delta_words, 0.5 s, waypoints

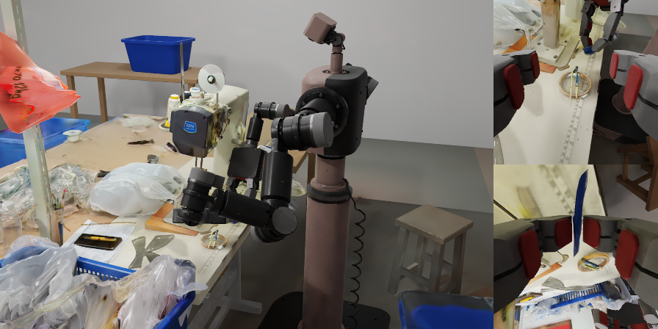R -43 826 1691, -21 85 -48, 71 -20 -67, 13. L -114 716 1484, 5 43 90, 100 2 -6, 106. Camera 847, 0 34 94, 100 0 0

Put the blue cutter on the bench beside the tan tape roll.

R right 8 up 19 away 12 tipaway 0 open 93 L left 3 near 1 tipaway 0
